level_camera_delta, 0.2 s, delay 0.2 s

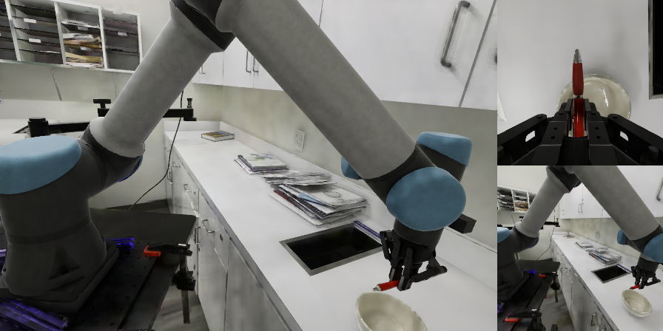R 340 360 401, 0 100 0, 31 0 -95, 12. Camera 490, 2 32 95, 100 -7 0

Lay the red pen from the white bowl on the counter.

R505518527500500500488
